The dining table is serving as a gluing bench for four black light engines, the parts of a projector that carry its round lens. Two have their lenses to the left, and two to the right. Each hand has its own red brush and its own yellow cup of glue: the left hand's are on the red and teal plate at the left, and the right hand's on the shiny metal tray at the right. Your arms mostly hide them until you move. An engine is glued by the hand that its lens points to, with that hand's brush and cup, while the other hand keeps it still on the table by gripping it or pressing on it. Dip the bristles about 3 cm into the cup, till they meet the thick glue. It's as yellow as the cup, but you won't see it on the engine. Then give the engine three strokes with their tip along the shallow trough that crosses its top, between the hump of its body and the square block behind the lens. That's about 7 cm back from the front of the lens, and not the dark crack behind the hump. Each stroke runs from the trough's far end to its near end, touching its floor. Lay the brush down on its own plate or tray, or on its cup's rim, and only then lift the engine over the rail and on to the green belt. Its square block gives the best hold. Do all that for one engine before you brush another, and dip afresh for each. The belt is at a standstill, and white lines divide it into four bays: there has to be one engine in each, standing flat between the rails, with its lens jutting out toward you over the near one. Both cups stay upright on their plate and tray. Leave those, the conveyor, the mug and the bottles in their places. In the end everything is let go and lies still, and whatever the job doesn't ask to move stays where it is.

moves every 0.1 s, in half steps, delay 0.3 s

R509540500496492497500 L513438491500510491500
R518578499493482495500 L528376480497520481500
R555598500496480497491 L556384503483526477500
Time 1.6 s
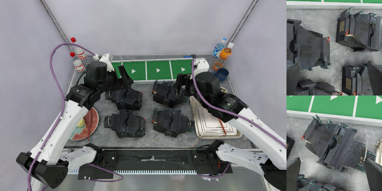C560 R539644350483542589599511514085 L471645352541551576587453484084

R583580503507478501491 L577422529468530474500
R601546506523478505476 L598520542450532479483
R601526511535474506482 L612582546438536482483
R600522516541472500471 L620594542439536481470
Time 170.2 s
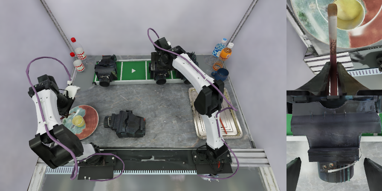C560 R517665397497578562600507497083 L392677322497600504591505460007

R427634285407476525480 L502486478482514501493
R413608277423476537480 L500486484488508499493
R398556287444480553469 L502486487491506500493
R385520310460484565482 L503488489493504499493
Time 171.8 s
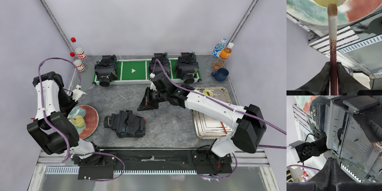C560 R484667329428567516569573503000 L392676318497599483584493446007

R504552461476490486500
R505546472479494486500
R506540485484496488500
R505526493491500491500
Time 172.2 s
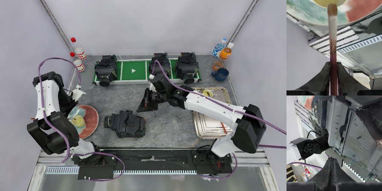C560 R483669326428568511569573502000 L392676318497599483584493446007

R504510498
hold
hold
hold
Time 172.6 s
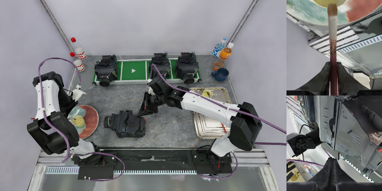C560 R484674323431572505572569498000 L392676318497599483584493446007

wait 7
R499508503504500503500 L501520506
R496520502 L501540511503498501494
R496536500 L501560511
R492542502505498504500 L503572505
R490542503505498504500 L502564504
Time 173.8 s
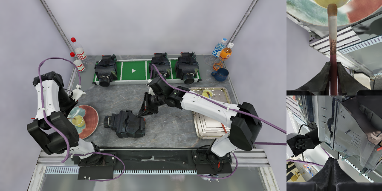C560 R485676323432573505573569498000 L392677319496599485583495445007

R488540504 L500554504
R489532506 L500542504
R489526506505500504500 L499534503
R492522507505500504500 L502528499498498501494
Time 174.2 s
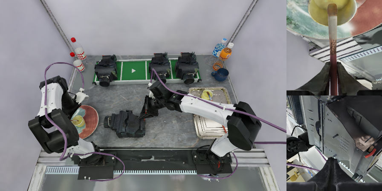C560 R485683322432573504573568498000 L392687319497599484583494445007

R494524506 L503524496
R496526505 L503520494
R497526506 L504518491
R497526506 L504518491
